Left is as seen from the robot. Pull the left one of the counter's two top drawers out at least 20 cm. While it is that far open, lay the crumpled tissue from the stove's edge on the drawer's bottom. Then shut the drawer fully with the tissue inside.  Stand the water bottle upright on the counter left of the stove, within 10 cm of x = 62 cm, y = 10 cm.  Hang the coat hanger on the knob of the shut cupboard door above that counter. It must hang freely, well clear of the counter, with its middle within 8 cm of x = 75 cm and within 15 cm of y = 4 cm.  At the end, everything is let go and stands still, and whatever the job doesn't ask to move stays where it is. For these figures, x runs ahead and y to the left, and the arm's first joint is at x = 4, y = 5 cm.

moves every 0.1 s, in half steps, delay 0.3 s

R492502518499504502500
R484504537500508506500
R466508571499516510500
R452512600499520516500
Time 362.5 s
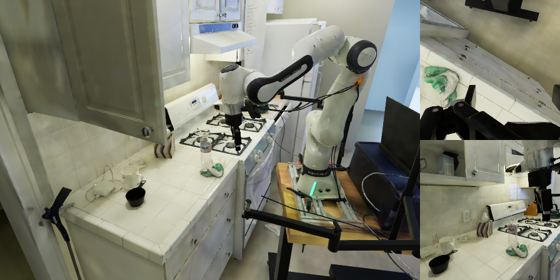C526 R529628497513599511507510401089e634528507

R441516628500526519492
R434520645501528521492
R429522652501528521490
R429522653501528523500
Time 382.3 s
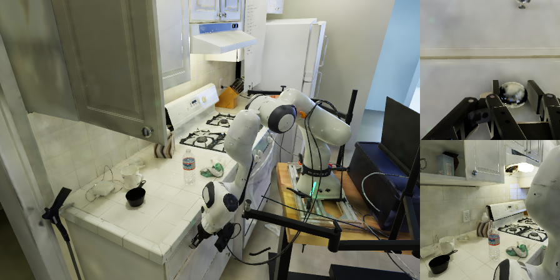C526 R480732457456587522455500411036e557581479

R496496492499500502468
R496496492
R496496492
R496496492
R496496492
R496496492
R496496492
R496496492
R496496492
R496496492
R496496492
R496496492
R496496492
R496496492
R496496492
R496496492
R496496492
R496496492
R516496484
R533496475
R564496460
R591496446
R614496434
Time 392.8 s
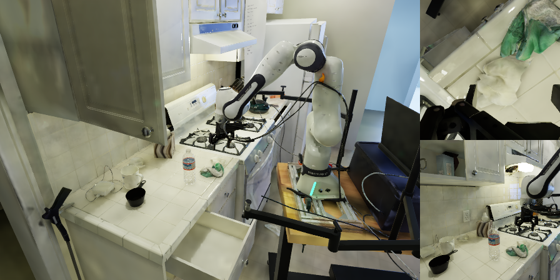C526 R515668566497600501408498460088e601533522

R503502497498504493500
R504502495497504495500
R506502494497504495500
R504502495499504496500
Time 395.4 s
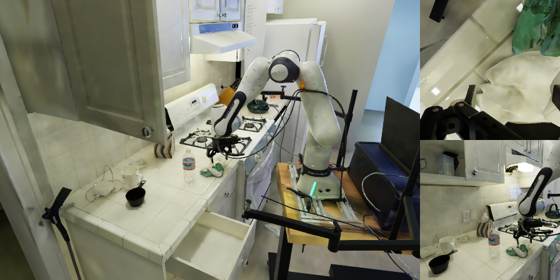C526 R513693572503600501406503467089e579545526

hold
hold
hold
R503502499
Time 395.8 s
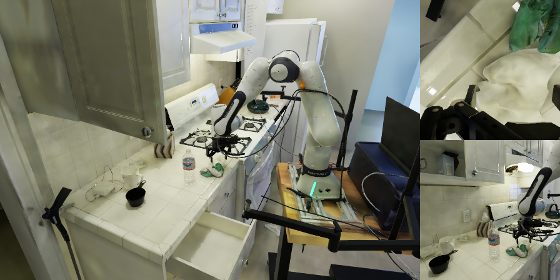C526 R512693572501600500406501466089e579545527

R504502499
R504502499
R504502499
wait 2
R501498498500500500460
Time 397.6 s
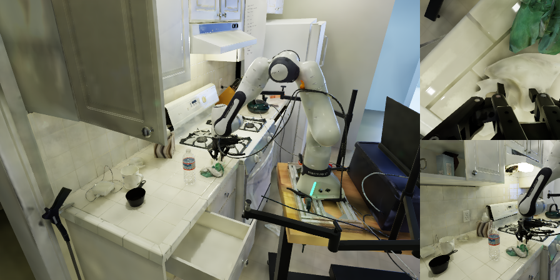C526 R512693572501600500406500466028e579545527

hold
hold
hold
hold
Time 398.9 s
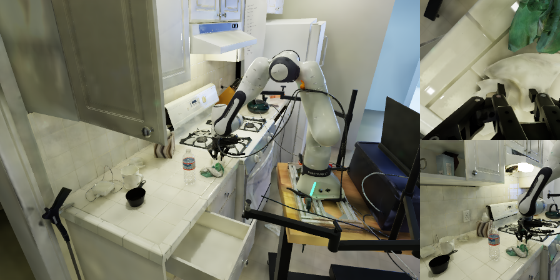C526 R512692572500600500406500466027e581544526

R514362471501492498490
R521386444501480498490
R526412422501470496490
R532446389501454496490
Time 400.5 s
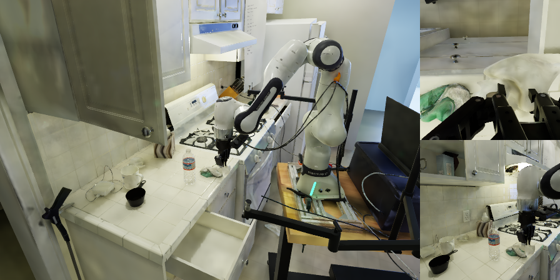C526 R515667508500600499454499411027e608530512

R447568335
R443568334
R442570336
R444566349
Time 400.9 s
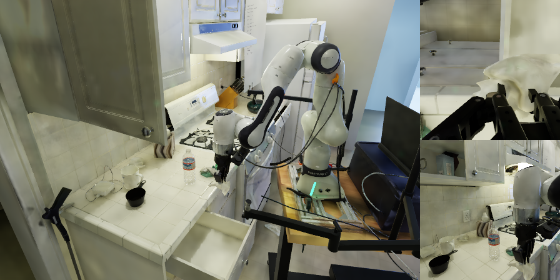C526 R513673484500600499457499410026e600533506

R448564363
R455554395
R459546419
R467534453
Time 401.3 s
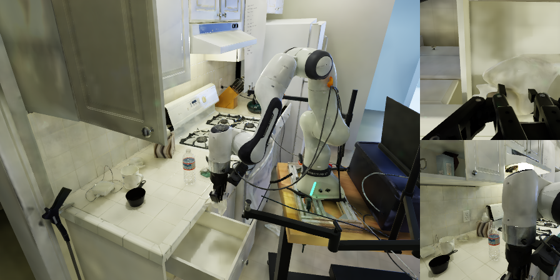C526 R508680460500600498457499410026e589538498

R474524477
R482518492
R487514496
R492512498
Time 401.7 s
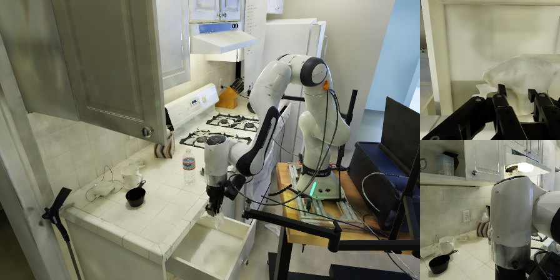C526 R505685448500600498456498410026e583543493

R496508499
R500504500
hold
hold
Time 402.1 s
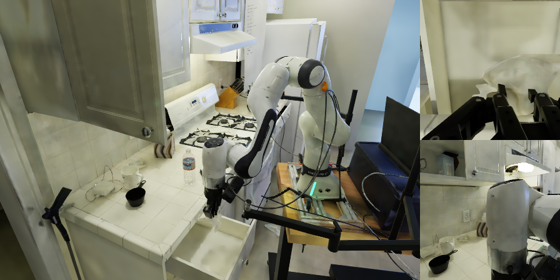C526 R503686447500600499455499411026e581545492

R503498499
R503498499
hold
R502498501500500500479
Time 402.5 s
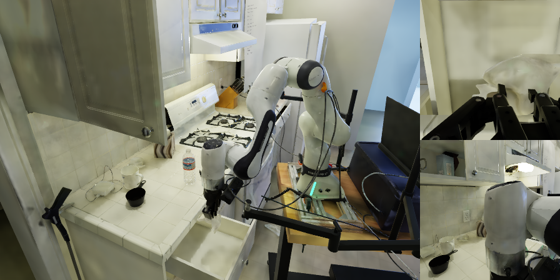C526 R502687447500600500455500411026e580545491

R502498501500500500484
R502498501500500500487
R502498501500500500487
R502498501500500500487
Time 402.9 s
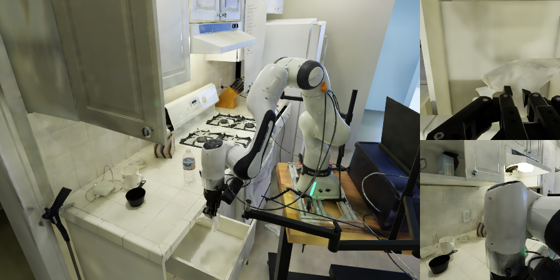C526 R502687447500600500455500411014e580545491

hold
hold
R502516501
R502536501
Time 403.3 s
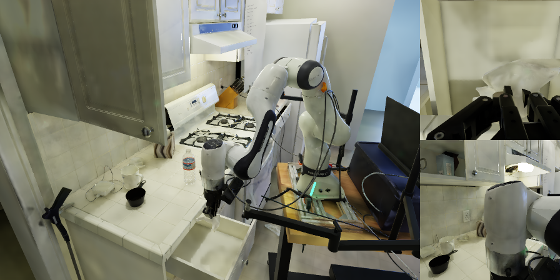C526 R502687447500600500455500411014e580546491

R502572501
R500604500
R494638498
R490660499
R485666499
R480664496
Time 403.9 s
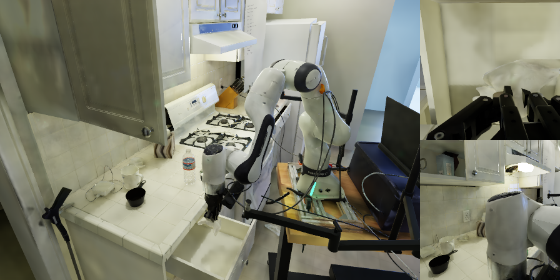C526 R504694447502600501455501411014e576549490

R478644495
R477626494
R477596494
R477576494
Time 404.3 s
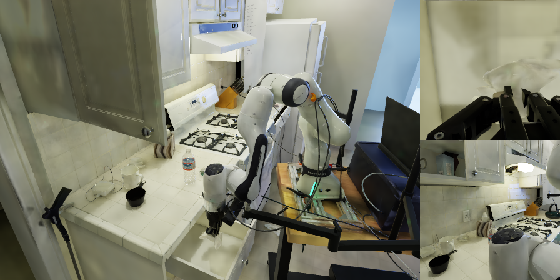C526 R506716448503600501455502411013e566561485

R478548497498500506490
R480528498
R483516501
R487512502
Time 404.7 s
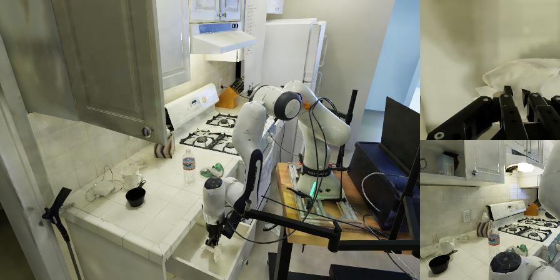C526 R505729447503600500455502411013e561571482

R489512503
R492512504
R496510501
R498506499
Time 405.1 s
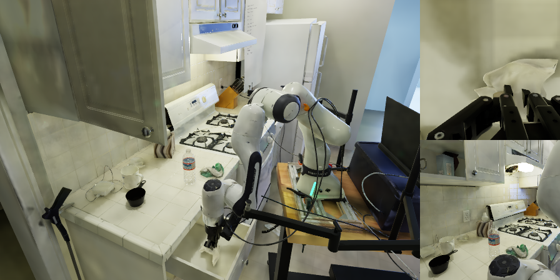C526 R503731447502600500455501411013e560573481

R500504500
hold
hold
hold
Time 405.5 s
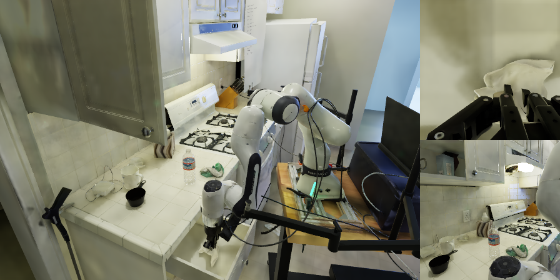C526 R503732447500600500455500411013e559575481

R498496499
R500496500
R500496500
R502496501
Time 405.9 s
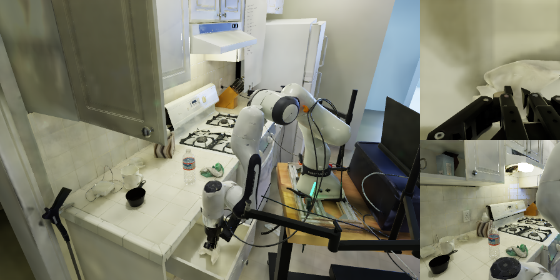C526 R503733447500600500455500411013e559575481

R502496501
R502496501
R502496501500500500540
R502496501500500500540
R502496501500500500540
R502496501500500500540
R502496501500500500538
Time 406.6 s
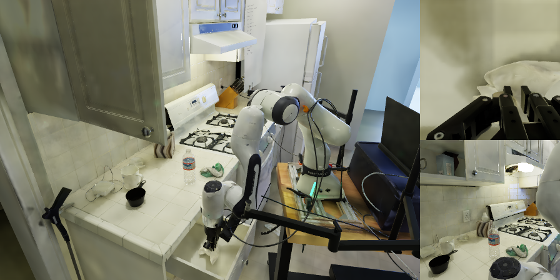C526 R503733447500600500455500411019e559575481

R502496501500500500529
R502496501500500500520
R502498501500500500511
R504498501
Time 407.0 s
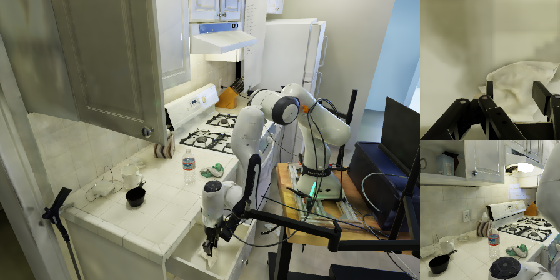C526 R502733447500600500455500411055e559575481

R503500503
R503500503
R503500503
hold
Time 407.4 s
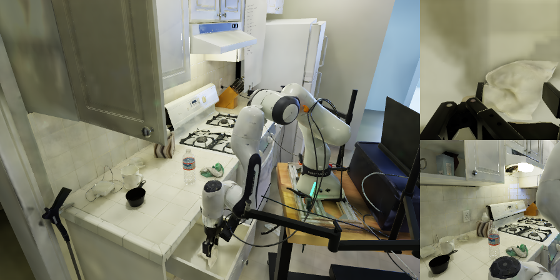C526 R502732447500600500455500411071e559575481

hold
hold
hold
hold
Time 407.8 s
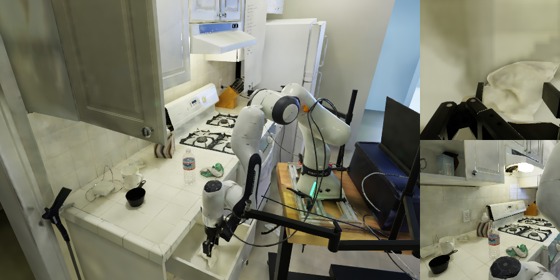C526 R503732447500600500455500411071e559575481

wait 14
R500476500
R500454500
R503426499
R506408500
R515386501503500497484
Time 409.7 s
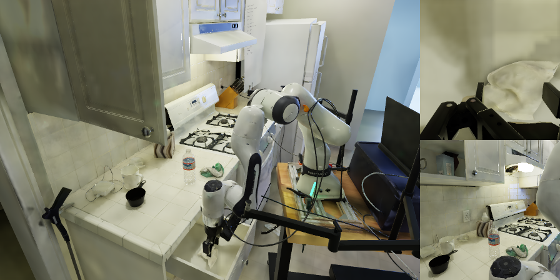C526 R502732447500600500455499411071e560573481

R523370499502500494484
R537368491504500495475
R549372486501500496484
R574398474503502499477
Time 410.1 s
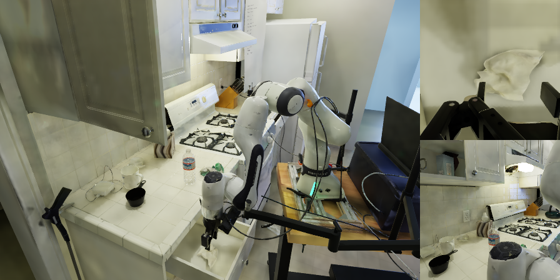C526 R501720447498600499455498411063e564566483

R594422463504502499485
R624454448506502502483
R645474438508500507489
R653488430509500511480
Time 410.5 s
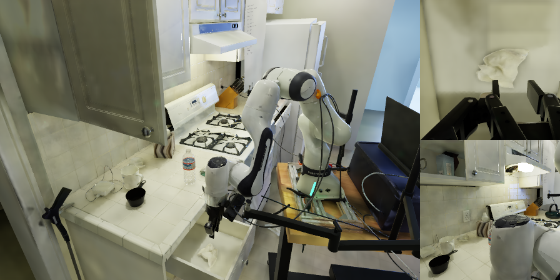C526 R505703444497600500456498410035e573553485

R656494427508500513489
R634508437508500515481
R610520448506502515490
R573548465506502515491
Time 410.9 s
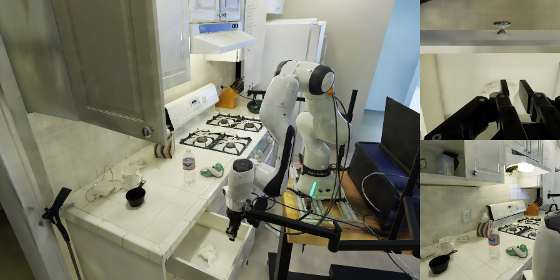C526 R526700433494600503456500410015e585547480

R545572477508502515500
R514608488509500518500
R496640492508500520500
R478646497509500518500
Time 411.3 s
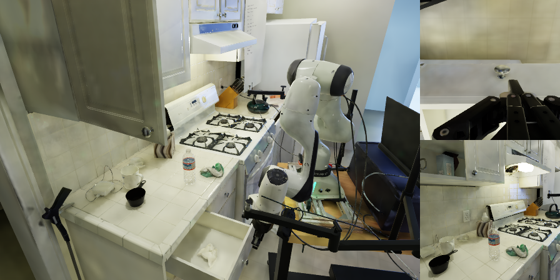C526 R545703425487599507456500410000e595546470

R463644498508498513500
R453618497505498510500
R447594495504498508500
R454562491503498505500
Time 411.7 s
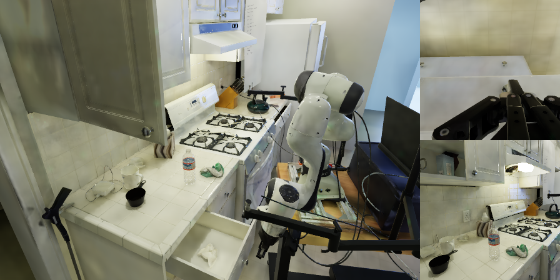C526 R548718426481598510454500411000e598556457

R466538487
R478522484
R483514486
R487512489
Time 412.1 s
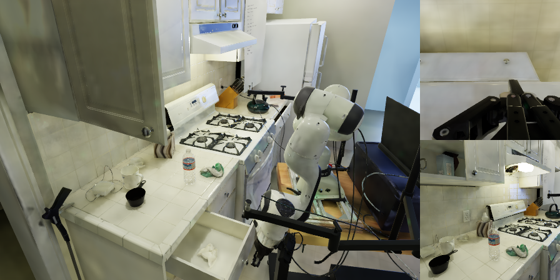C526 R544730428478597512455501411000e596568448

R490512492
R495512496
R499510497
R503506499
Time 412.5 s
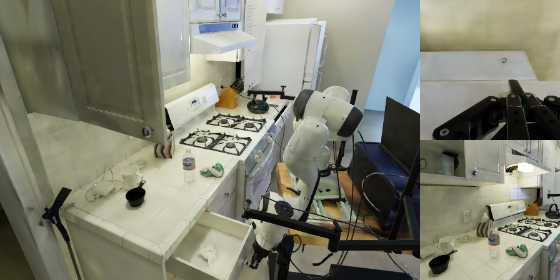C526 R542731426477597512455500411000e595569447

hold
R504498499
R502496501
R502496501
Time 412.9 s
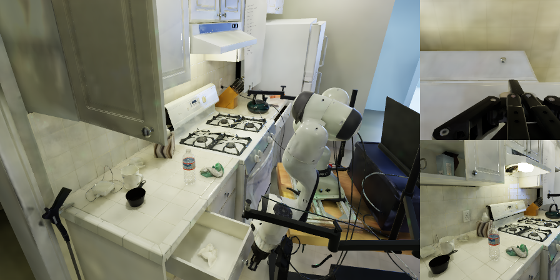C526 R541733426477597512455501411000e595571446

R501496503
R502496501
R502496501
R502496501
R502494501
R491494508
R479494512
R465496518
R451496522499498502500
R423496529501498504500
R395496539503496505500
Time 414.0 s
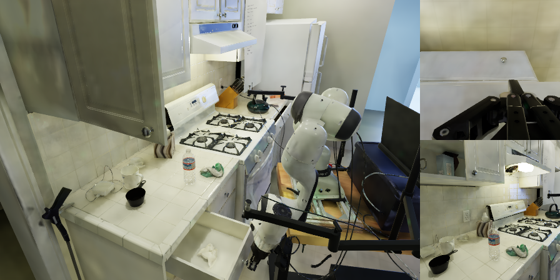C526 R541733426477597512455500411000e594571447

R369496547504496508500
R352498555505496510500
R343498560507494511500
R343500562507494511500
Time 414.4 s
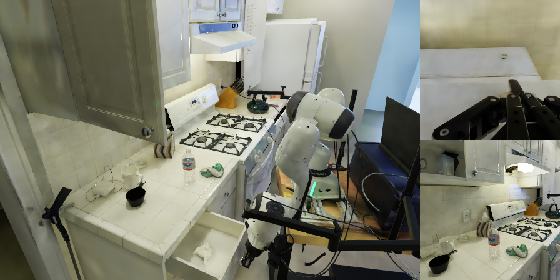C526 R534732429477597512453500411000e589572449

R347500562507494511500
R351502563507494511500
R359502559509494511500
R366504557509494511500
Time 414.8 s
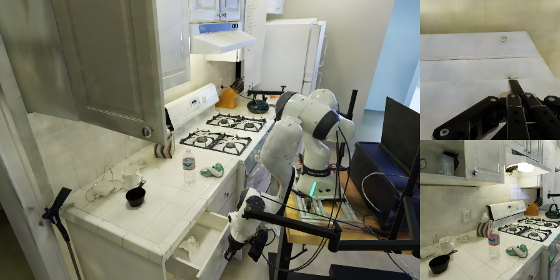C526 R516732438475596513453499412001e580574454

R387506549508494509500
R406506543506492506500
R424508538507492504500
R436508536505494504500
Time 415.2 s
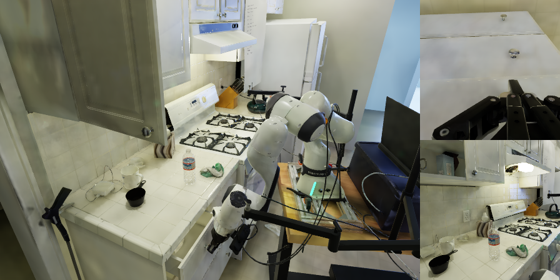C526 R499731446471595514453499412001e573577459

R445510533506494502500
R450510532504494501500
R462510525504494499500
R472510520504496499500
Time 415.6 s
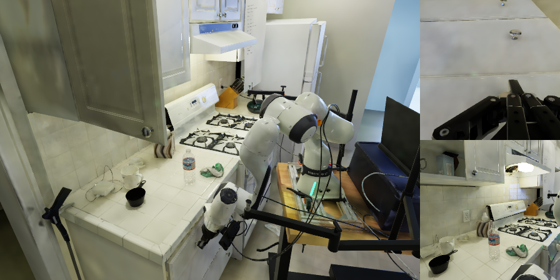C526 R489731451469594515453499412001e568580462

R480510515504496499500
R483508513506496502500
R481508513506494502500
R481508513506494502500
